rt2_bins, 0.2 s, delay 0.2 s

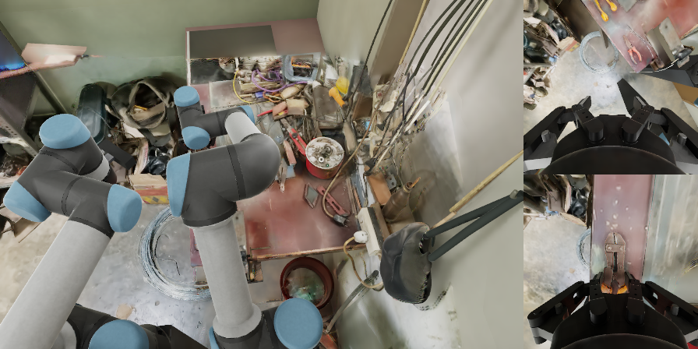R 669 30 24, 0 -1 -100, 11 -99 1, 42. L 322 211 303, -4 0 -100, -66 -75 3, 85. Camera -108 -106 1098, 51 -6 -86, -12 -99 0

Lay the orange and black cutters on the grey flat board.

0 128 128 128 128 128 128 95 128 128 128 128 128 128 0
